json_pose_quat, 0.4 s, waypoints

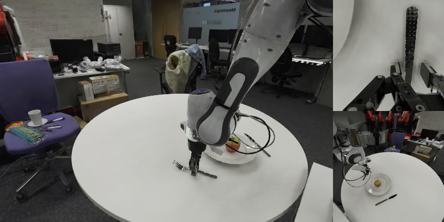R 504 59 13, -1 1 -100, -38 92 1, 37. Camera 183 556 560, 63 -65 -43, -72 -69 -1
{"arm": {"position": [0.504, 0.059, 0.013], "rotation": [0.003, 0.194, -0.981, -0.004], "gripper": 0.037}}

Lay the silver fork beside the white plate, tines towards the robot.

{"arm": {"position": [0.504, 0.059, 0.011], "rotation": [0.002, 0.194, -0.981, 0.000], "gripper": 0.034}}
